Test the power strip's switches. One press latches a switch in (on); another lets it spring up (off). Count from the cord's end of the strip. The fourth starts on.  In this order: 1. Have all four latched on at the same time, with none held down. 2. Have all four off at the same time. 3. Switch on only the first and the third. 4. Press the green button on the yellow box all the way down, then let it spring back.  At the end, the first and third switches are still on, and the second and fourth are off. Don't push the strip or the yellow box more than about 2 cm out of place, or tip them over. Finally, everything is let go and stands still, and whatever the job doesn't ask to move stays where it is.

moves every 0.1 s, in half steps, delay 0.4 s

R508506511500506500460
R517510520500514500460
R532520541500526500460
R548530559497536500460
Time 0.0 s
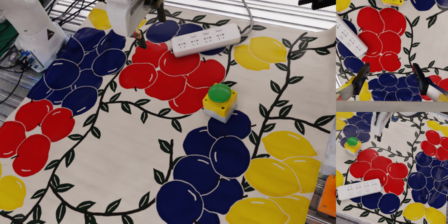C556 R464636388496600504451502413081e369529439

R559536570499542498466
R566540576499546498485
R554534560499540498500
R554532557500540497500
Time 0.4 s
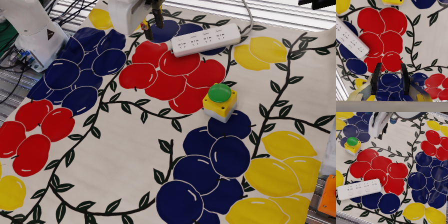C556 R466637391496600504445501416024e370529439

R557532557500542497500
R554526550500538497500
R559528556500540497500
R563532558500542497500
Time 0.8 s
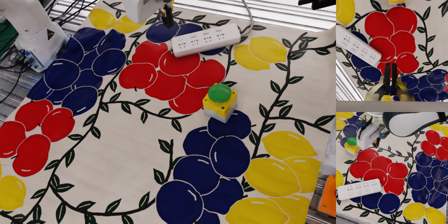C556 R473643402497600503430500429000e375530439

R557528550502538499500
R559534553500540500500
R562538556500542500500
R556534548499538498500
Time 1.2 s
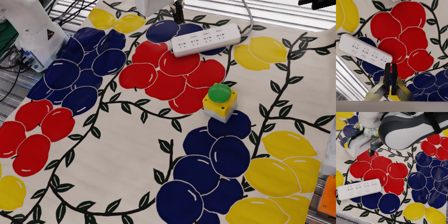C556 R479648410498600503418500443000e380531439

R558538552499538498500
R561542552497542500500
R554536542497536500500
R556542546497538500500
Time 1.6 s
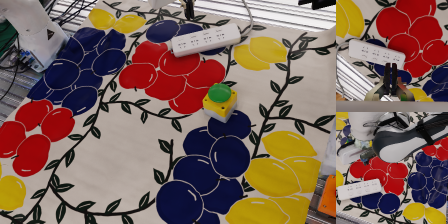C556 R485652417498600503409499458000e385533438

R557550547496540498500
R551544539494536499500
R551552539494538499500
R552556536494538499500
